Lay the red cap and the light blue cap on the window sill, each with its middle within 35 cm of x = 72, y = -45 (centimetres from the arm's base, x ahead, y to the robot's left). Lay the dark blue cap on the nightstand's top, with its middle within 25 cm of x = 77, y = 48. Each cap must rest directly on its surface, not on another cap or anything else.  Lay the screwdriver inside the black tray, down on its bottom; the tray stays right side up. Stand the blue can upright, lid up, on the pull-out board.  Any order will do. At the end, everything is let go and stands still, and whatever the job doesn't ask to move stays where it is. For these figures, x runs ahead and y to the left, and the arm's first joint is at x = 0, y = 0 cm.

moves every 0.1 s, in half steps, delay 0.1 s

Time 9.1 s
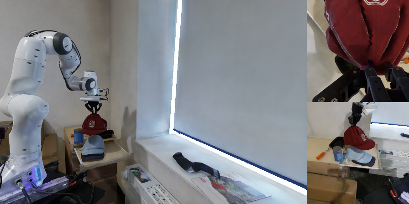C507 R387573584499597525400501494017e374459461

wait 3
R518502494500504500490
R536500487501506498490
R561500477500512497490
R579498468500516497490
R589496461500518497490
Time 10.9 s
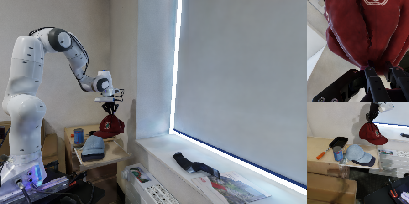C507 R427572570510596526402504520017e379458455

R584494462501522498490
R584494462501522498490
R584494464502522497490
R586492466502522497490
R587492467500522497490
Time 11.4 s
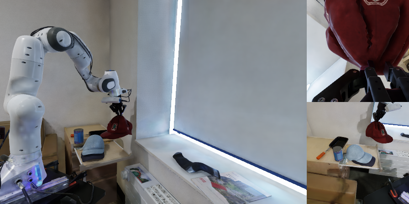C507 R444571563514596526405505532017e382458454

R589494468500522497490
R591494472500522497490
R592494473500522497490
R595498476500522497490
R599502478500522497490
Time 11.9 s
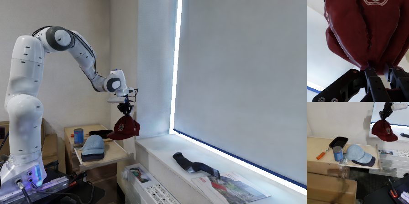C507 R459569555518595525410506543017e384458452

R600504480497522498490
R602506481497522498490
R603508482497522498490
R604510485497522498490
R605512486497522498490
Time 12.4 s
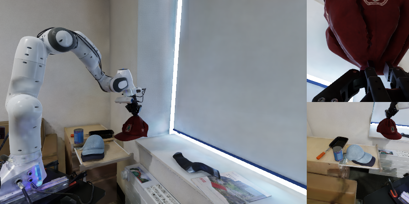C507 R476568548523594524416507554017e388460453

R607514490497522498490
R607516493496522499490
R609518497496522499490
R610522500494524498490
R609526504493524499490
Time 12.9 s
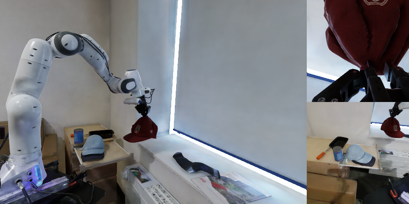C507 R494568545528593523424507564017e395463456

R609528507493522499490
R610530513494522501490
R612532517494522501490
R612534520493522499490
R609536523493522499490
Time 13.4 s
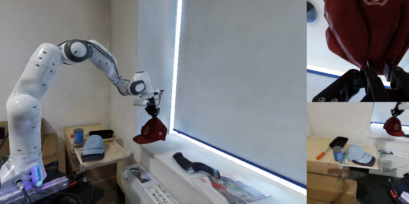C507 R511570545531593520433507574017e404471462

R609538527493522499490
R609540527494524498490
R609544527496522499490
R607548526496522499490
R579542522494516501490
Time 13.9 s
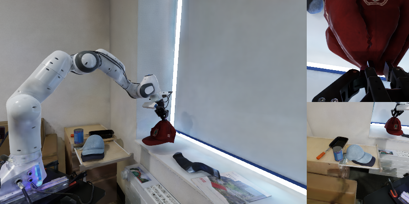C507 R529575548534592516442507581017e413483469

R567548522494514501490
R554552522494512501490
R541544519494510501490
R533548516494508501490
R526548513494506501490
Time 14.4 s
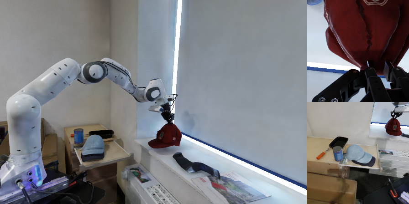C507 R539581550536592514447508584017e420495473

R523546510493506502490
R517542508493506502490
R513538506494506501490
R511534506496504502490
R508534506496504502490
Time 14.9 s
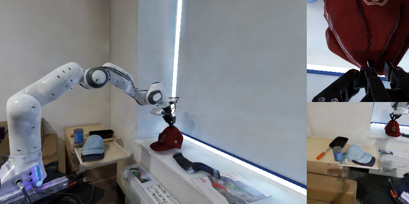C507 R542586551536592513448508585017e423501474

R508532506496504502490
R505532507496504502490
R505532507496504502490
R503528505496504502490
R503522505
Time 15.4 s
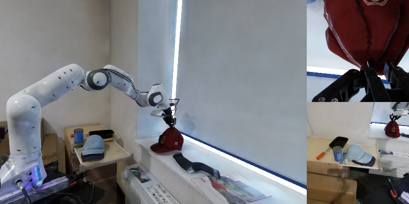C507 R543589551536592513448508585017e424504475

R502518504
R501516506
R501516506
R499518504
R499516504
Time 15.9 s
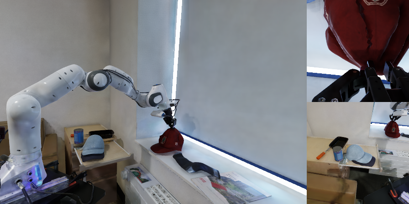C507 R543590551536592513449508585017e424505475

R500512503
R500506503
hold
hold
R499500494
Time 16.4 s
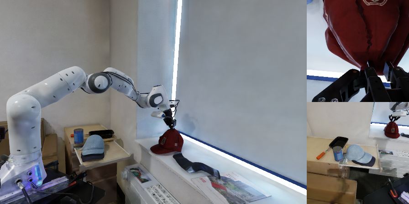C507 R543592552535593512450508586017e425508476

R499500494
R499500494
hold
hold
hold
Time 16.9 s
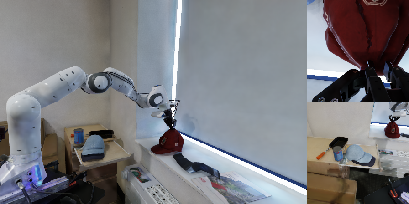C507 R543592552536593511450509586017e425508476

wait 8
R497498500500500500533
R497498500500500500533
R497498500500500500533
R498496499500500500524
R497476498500500500522
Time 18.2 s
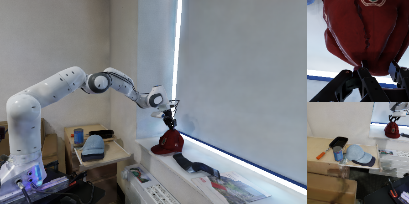C507 R543592552536593511450510586038e424507476

R495458496500500500513
R482432494500498500514
R467418490499494502509
R438432482498488503508
R416452474499482504500
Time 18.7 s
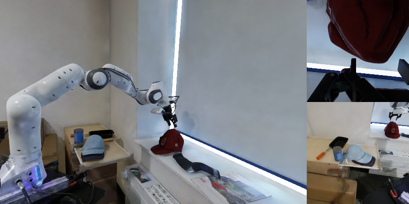C507 R542583552537592512449509586065e422501475

R398476471498476506500
R391490470499472504500
R388496470500470503500
R388494470502470501500
R390490469502470501500
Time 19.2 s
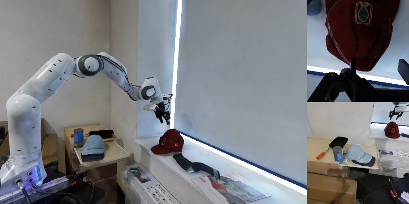C507 R526579548533593514440509580065e414484470

R392486469502470501500
R395484471503470500500
R400484475503470500500
R402486479503470500500
R406486484506470499500
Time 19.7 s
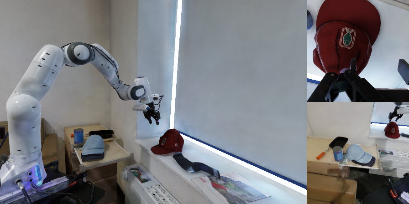C507 R506579543528594518429508570065e405472462

R409486489506470499500
R410486495506470499500
R412486502506472499500
R414486506507472501500
R416488513508472499500
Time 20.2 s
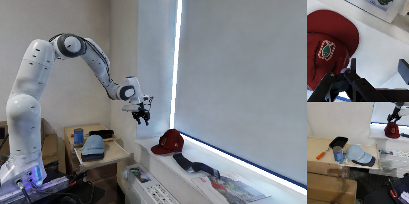C507 R487580541524595521418508557065e397464456

R420488518508472499500
R423490523507472498500
R425490527507474498500
R430490534507474498500
R431490540508474499500
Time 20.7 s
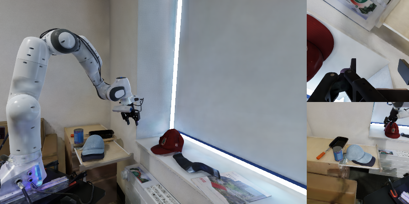C507 R468582544518595525410506543065e390460453

R433492546508474499500
R433492549508474499500
R435494553508474499500
R435494556508474499500
R434494558508474499500
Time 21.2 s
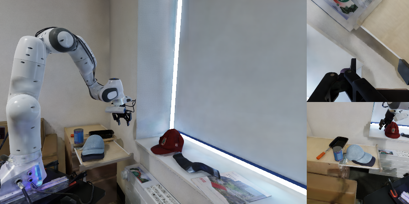C507 R451585549512595528404504529065e387459453

R435494560508476499500
R433494562508476499500
R433494562508476499500
R434494565508474499500
R434496565510474500500
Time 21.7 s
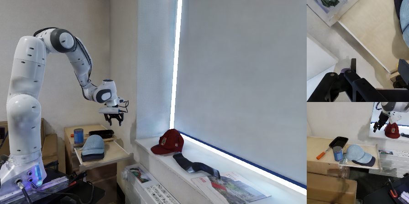C507 R434587556507595529401503514065e384459454

R434496568510476500500
R436498569510476500500
R435502573509476502500
R433504575509476502500
R434506578510476503500
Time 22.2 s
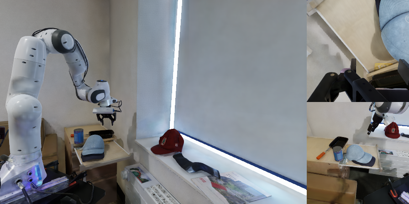C507 R418589562502596529400502499065e382459456

R434506580510476503500
R434506583510476503500
R435506586510476503500
R436512587510474503500
R443516585510474503500
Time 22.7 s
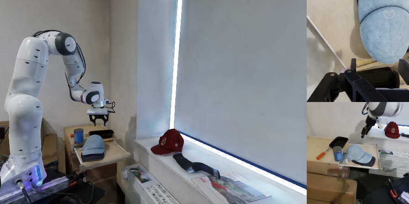C507 R401592567497596529401501485065e381460460

R464514578510480503500
R477518574510482503500
R487520568510484503500
R491520567510486503500
R492518565510488503500
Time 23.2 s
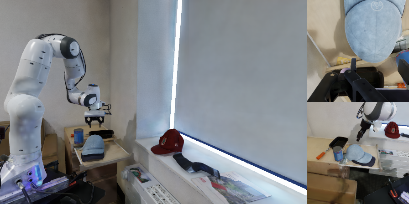C507 R391597571492595529403500474065e383463464

R496510563510490503500
R500506561510492503500
R504504559510492503500
R505504558510492500500
R505504558510492500500
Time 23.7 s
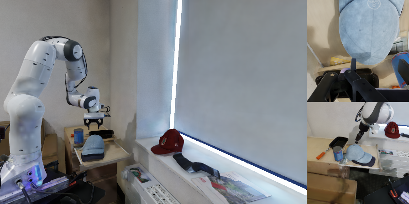C507 R388601572490595528405499470065e385465467

R504504557512494501500
R507504556510494503500
R511500554509496502500
R513496554509496502500
R515492555510498500500
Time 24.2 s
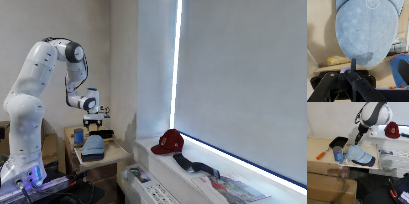C507 R387603573489595528406499467065e386466469

R516492554510498500500
R515492552510498500500
R516492554509498502500
R516492548509498502500
R513494538507500501500
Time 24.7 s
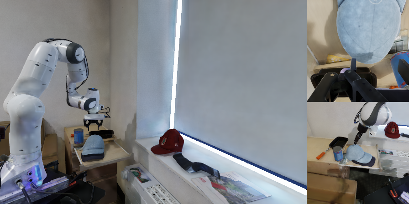C507 R387603576489595530406499466065e386467470

R511496524
R507496511
R502496501
R498496496
R498496493
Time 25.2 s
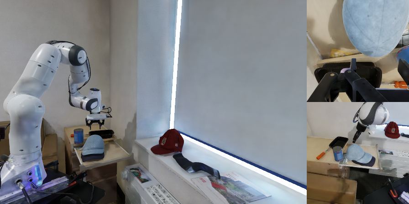C507 R389603580488594532406500466065e388469472

R498496493
R498496493
R498496493
R498496493
R498496493
R498496493
R498496493
R498496493
R499496494
R498498496
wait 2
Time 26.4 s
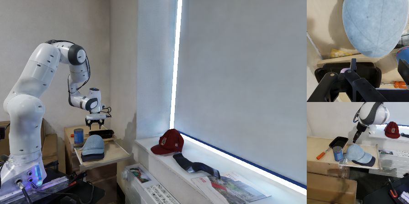C507 R389603579489594532406500466065e388469471

hold
hold
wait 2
R498516506503498500500
R495530509506498499500
R492554514506498499500
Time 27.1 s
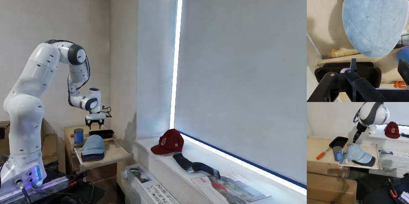C507 R389603579489594533406501467065e388469472

R488574519508496499500
R491584521507496498500
R495584522504496498500
R500572520
R504558524
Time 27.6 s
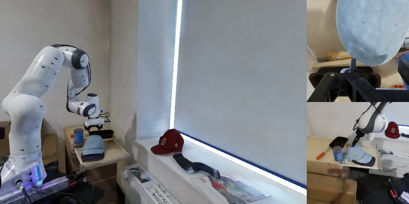C507 R386612580489592536406502467065e389474477

R507542526
R509534527
R509526525501496498460
R508522522501496498460
R507520521501494498460
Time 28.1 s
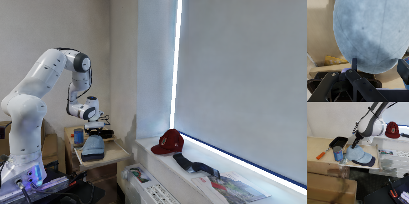C507 R386617581489592537406502467058e390477480

R506520518501494498460
R506520518501496498460
R506520518501496498464
R506518515501498498473
R504514511500498500483
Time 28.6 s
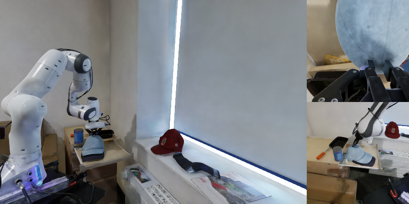C507 R386617582489592537406503465017e391478481

R502514504500500500483
R502512501500500500483
R502512501
R502512501
R500512500
R501512498
R501498498
R501482498
R501450498
R501418496
R501384493
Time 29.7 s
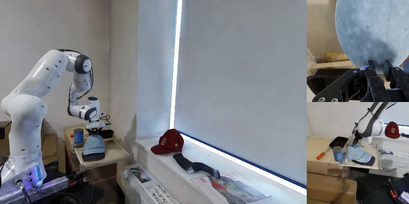C507 R387616584489592539407504465017e391478481

R500362484
R500368474492502501490
R497384465492502501490
R495414461492504501490
R492440458492504501490
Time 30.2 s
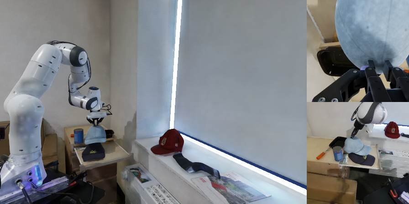C507 R388596588489591540407505464017e389470472

R492462458492504501490
R493474461492502501490
R493480464493504502490
R493484467493504502490
R493486467493504502490
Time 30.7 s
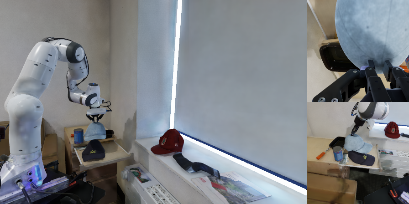C507 R388591587490591540407505464017e387466468

R493486467493502502490
R492486468493502502490
R495484473494502501490
R498486480
R499492489
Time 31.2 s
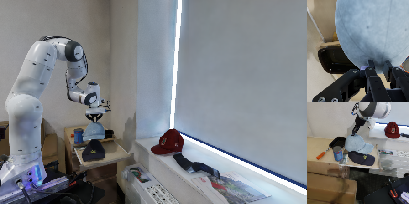C507 R387590584489592538406503465017e386465466

R499498494
hold
R502504504
R502504507
R501502508
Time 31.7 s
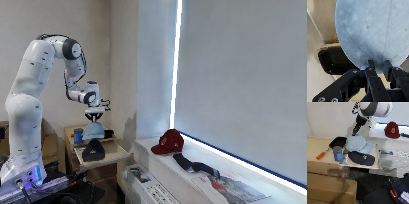C507 R387589582490592537406503465017e384463465

R499502507
R498502509
R498502509
R498502509
R498502509
R498502509
R499502507
R499502507
R501502506
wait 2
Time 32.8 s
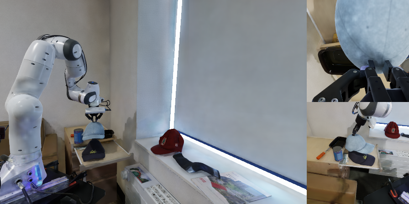C507 R387589583489592537406503465017e385464465

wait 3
R516498490500504500490
R533496480501510498490
R560494469501518498490
R580492456501524498490
R592490445501528498490
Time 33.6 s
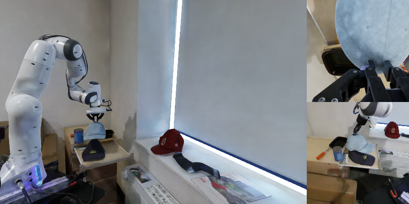C507 R391590582490592538405502468017e386464465

R594486436502530497490
R592482432502532497490
R590482431501532496490
R589480430502532494490
R589480430502532494490
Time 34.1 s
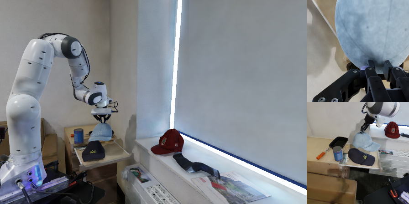C507 R408589575495592539401502485016e387462461

R589482430502534497490
R587482428502536497490
R587482431502536497490
R587482431502536497490
R584480432502536497490
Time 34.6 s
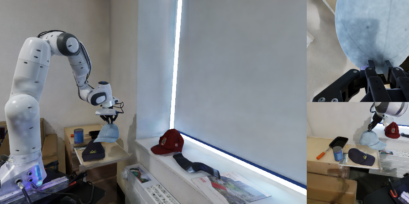C507 R425588566503591540400503502016e387461457

R584480432501536498490
R585480434501536498490
R585482437501536498490
R587482444502536497490
R590484451502536497490
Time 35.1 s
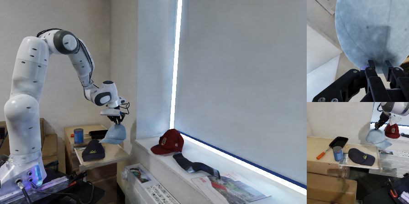C507 R442586558511591539402503520016e388460454

R591484462502536497490
R593484476504536498490
R593484492504536498490
R593490505504536498490
R593498517503536500490
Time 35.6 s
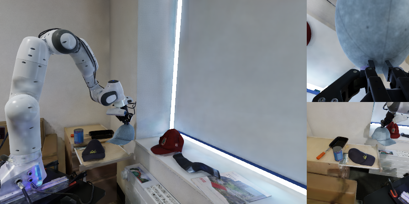C507 R459583551520591537408504540016e390460454

R594504526502536501490
R594508536502534501490
R595510542500534503490
R592510547500534503490
R592510552500532503490
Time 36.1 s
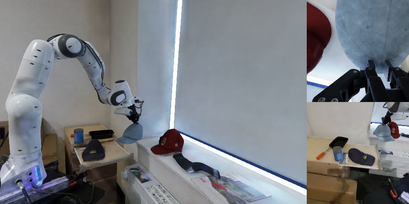C507 R476583556528590535418503557016e395465460

R592510555500532503490
R591512556500532500490
R593512556500532500490
R592512557500532500490
R594512559499532502490
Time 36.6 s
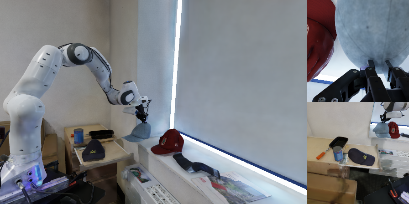C507 R491583565533589531430501571016e400474470

R594512559497532500490
R597512558498532499490
R597512561498532499490
R597516561500532497490
R597518561500532497490
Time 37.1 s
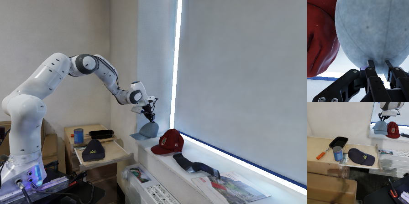C507 R507584574537590525443500582016e405486479

R572516547500524497490
R562528541500520497490
R553536536498518499490
R542530528500516500490
R535534523500512500490
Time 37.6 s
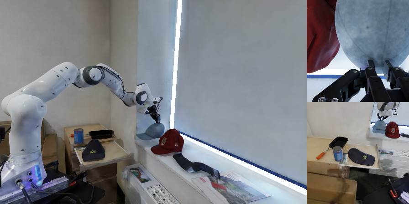C507 R518588581540589520453501588016e410500486

R529536518500510500490
R526536513500510500490
R523530510502508501490
R518526506502508501490
R515522504502506501490
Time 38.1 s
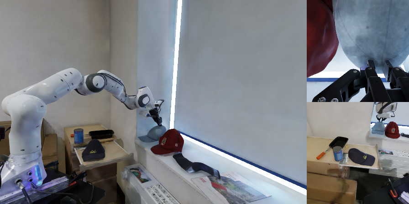C507 R521594584541589519455502589016e413510488

R512520501502506501490
R509520502502506501490
R509520502502506501490
R509518502502506501490
R507514501502506501490
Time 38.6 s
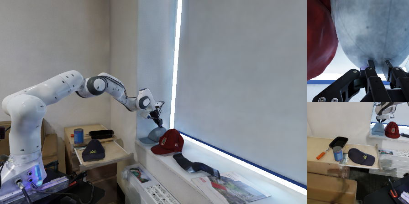C507 R522597584541589519455502589016e414514489

R507508501502506501490
R506504499502506501490
R506504499502506501490
R505504497500506503490
R504504495500506503490
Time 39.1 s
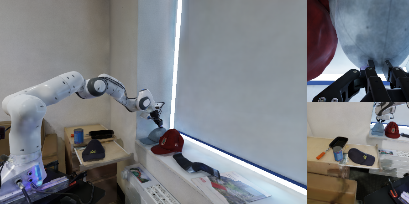C507 R523598585542589519456502590016e414515489

R502504497
R501504498
hold
hold
hold
